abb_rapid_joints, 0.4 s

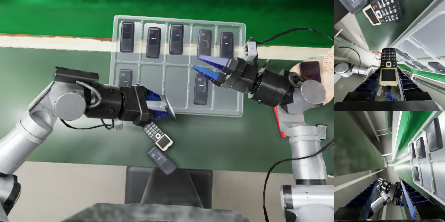R joints -16 -27 6 -74 -122 70 -95, 389 -73 195, 38 92 -1, -14 5 -99, 69. L joints -15 44 -31 -108 89 56 -56, 269 12 126, -2 -80 -60, 84 31 -44, 47. Camera 218 5 854, 5 0 -100, 5 -100 0
T_ROB_R: MoveAbsJ [-15.5,-26.6,5.9,-73.5,-122.2,69.5,-95.2], vmax, fine, tool0;
T_ROB_R: g_MoveTo 69.3;
T_ROB_L: MoveAbsJ [-15.4,43.6,-31.1,-107.8,88.7,56.4,-55.6], vmax, fine, tool0;
T_ROB_L: g_MoveTo 47.1;

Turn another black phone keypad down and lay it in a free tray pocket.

T_ROB_R: MoveAbsJ [-15.1,-25.7,6.1,-75.1,-121.0,66.7,-94.4], vmax, fine, tool0;
T_ROB_R: g_MoveTo 70.4;
T_ROB_L: MoveAbsJ [-14.3,42.0,-28.9,-106.7,89.4,53.1,-37.6], vmax, fine, tool0;
T_ROB_L: g_MoveTo 29.5;
